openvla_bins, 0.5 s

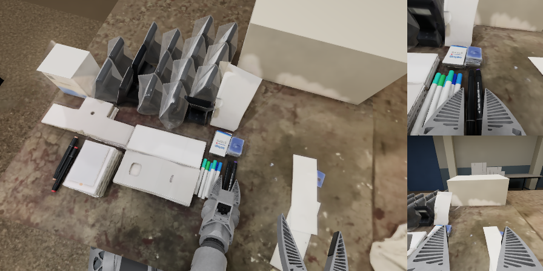R 235 206 454, 23 -71 67, 96 30 -1, 119. L 81 156 682, 24 -42 88, 95 26 -14, 41. Camera 710, 5 -34 -94

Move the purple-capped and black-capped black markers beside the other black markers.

128 128 128 128 128 128 253 128 128 128 129 127 128 49
